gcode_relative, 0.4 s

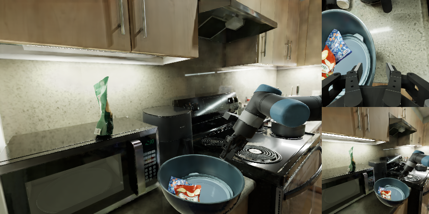R 507 -90 151, 37 27 -89, 0 -96 -29, 44. Camera 171 466 450, 81 -57 -14, -58 -81 -5

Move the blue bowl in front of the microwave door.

G91 G1 X7.2 Y4.9 Z-17.0 A0.0 B0.0 C0.0 S44.0
